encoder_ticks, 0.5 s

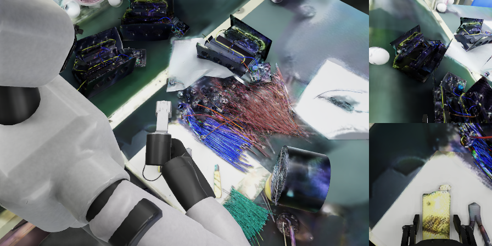R joints 22 43 -71 -124 89 51 -62, 247 -46 20, 27 22 -94, 63 -78 0, 59. L joints 34 36 -45 -103 -25 42 -56, 343 463 145, 70 -33 -63, -26 -94 21, 30. Camera -32 -374 973, 37 33 -87, 67 -74 0
2294,2533,1238,635,3058,2624,1347,59,2434,2454,1532,877,1768,2521,1412,30

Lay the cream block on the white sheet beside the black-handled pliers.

2357,2557,1280,584,3214,2658,1270,60,2434,2454,1532,877,1768,2521,1412,30
